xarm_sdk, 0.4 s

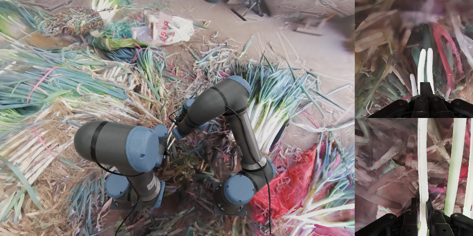R 513 -1 65, 8 18 -98, 37 91 20, 12. L 254 121 155, 4 9 -100, 40 91 10, 1. Camera -196 -19 1244, 55 4 -83, 5 -100 -1
right.set_servo_cartesian([512.5, -1.2, 64.5, 168.6, 0.1, 157.7])
right.set_gripper_position(116)
left.set_servo_cartesian([253.8, 120.9, 155.3, 174.4, -0.2, 156.2])
left.set_gripper_position(5)

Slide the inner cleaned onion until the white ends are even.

right.set_servo_cartesian([508.7, -0.1, 64.9, 167.0, 0.3, 157.7])
right.set_gripper_position(3)
left.set_servo_cartesian([253.6, 120.9, 155.2, 174.4, -0.2, 156.2])
left.set_gripper_position(0)
